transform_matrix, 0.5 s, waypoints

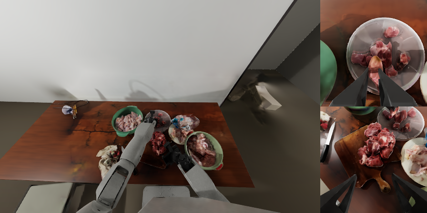R 372 7 116, 46 42 -78, 65 -76 -3, 89. L 667 136 67, 52 -3 -85, -6 -100 -1, 21. Base. Camera 160 59 922, 63 1 -77, 0 -100 -1
right matrix: 0.603 0.652 0.459 0.372 0.497 -0.758 0.423 0.007 0.624 -0.027 -0.781 0.116; gripper: 0.089
left matrix: 0.850 -0.064 0.522 0.667 -0.060 -0.998 -0.025 0.136 0.523 -0.010 -0.852 0.067; gripper: 0.021
base: 0.000 0.000 0.000

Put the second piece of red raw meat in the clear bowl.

right matrix: 0.596 0.645 0.478 0.373 0.497 -0.764 0.411 0.012 0.631 -0.007 -0.776 0.114
left matrix: 0.851 -0.064 0.521 0.670 -0.056 -0.998 -0.031 0.131 0.522 -0.003 -0.853 0.051; gripper: 0.015
